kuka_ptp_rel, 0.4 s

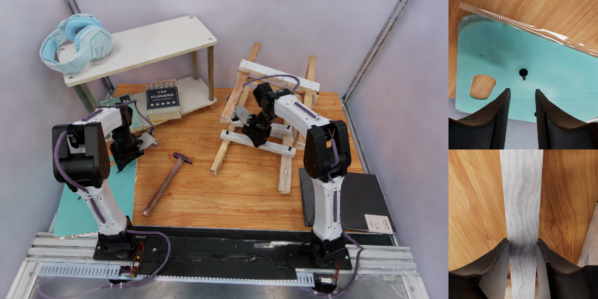R joints 22 124 105 -59 -16 -52, 409 -117 69, 8 33 -94, 97 -24 0, 30. L joints 8 105 71 -59 -6 65, 290 395 45, -7 9 -99, -83 -55 1, 23. Camera -173 15 846, 57 -1 -82, 3 -100 3

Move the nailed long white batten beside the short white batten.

R: PTP_REL {A1 -0.06, A2 0.12, A3 -0.13, A4 0.26, A5 0.01, A6 -0.02}
R: GRIP(60.1)
L: GRIP(23.5)
